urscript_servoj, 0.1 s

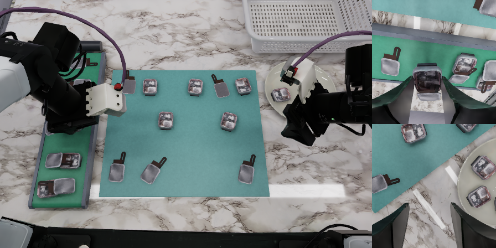R joints 1 76 52 -40 -31 -48, 278 -229 111, 34 53 -78, 83 -55 -2, 59. L joints -13 89 65 -61 10 67, 267 253 96, 4 -17 -98, -98 -17 -1, 38. Camera 7 3 704, 40 0 -92, 2 -100 1
servoj([0.0204, 1.3317, 0.9025, -0.7060, -0.5497, -0.8301]) # right
rq_move(86) # right
servoj([-0.2278, 1.5534, 1.1388, -1.0732, 0.1727, 1.1745]) # left
rq_move(145) # left

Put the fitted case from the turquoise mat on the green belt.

rq_move(83) # right
servoj([-0.1664, 1.5537, 1.0477, -1.0325, 0.2284, 1.3858]) # left
rq_move(177) # left
